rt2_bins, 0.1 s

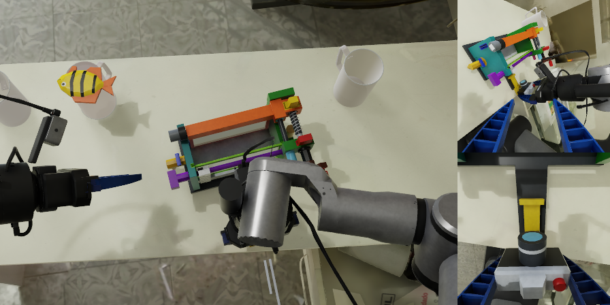R 283 -23 58, -1 0 -100, 28 -96 0, 78. L 342 201 251, 24 -86 -45, -19 -49 85, 56. Camera 138 31 1125, 28 1 -96, 2 -100 0

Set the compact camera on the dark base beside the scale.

0 130 129 129 129 127 128 100 128 128 128 128 128 128 115
